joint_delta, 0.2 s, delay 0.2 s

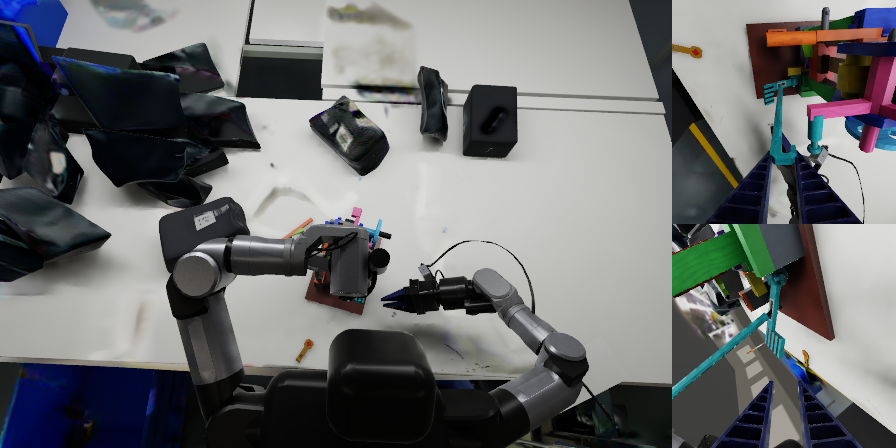R joints -42 -66 63 -83 24 -58 90, 306 -106 101, 0 92 -40, -42 -36 -83, 24. L joints -114 48 -68 -107 104 88 -75, 318 -7 310, 16 -5 -99, 95 -27 17, 23. Camera 55 48 1298, 38 0 -93, 4 -100 2

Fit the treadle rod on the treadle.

R500500500500500500500501 L497500503507504503504477
